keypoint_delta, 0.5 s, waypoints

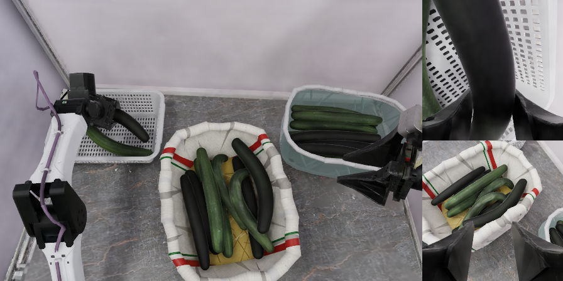R 246 473 210, -85 32 41, 44 2 90, 45. L -305 779 530, -10 82 56, 29 -52 81, 42. Camera 888, 1 87 49, 100 -1 0

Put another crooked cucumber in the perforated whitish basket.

R500500500502500504498500496 L492566533464498492483482523
